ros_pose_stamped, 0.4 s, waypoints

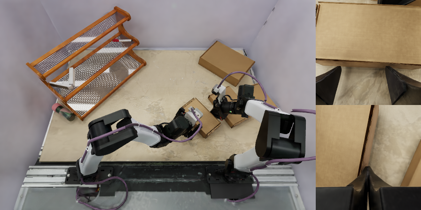R 291 -258 43, 38 66 -65, 75 -63 -20, 0. L 242 -154 31, 61 -67 -42, -75 -66 -3, 77. Camera -114 13 861, 48 -1 -88, 0 -100 1
right_pose: {position: {x: 0.2908, y: -0.2579, z: 0.0426}, orientation: {x: -0.841, y: -0.346, z: -0.329, w: 0.256}}
right_gripper: {position: 0.0000}
left_pose: {position: {x: 0.2416, y: -0.1538, z: 0.0313}, orientation: {x: 0.765, y: -0.355, z: 0.494, w: 0.211}}
left_gripper: {position: 0.0765}

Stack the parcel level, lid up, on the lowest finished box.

right_pose: {position: {x: 0.2942, y: -0.2774, z: 0.0401}, orientation: {x: -0.856, y: -0.302, z: -0.350, w: 0.231}}
left_pose: {position: {x: 0.2313, y: -0.1859, z: 0.0400}, orientation: {x: 0.723, y: -0.405, z: 0.488, w: 0.275}}
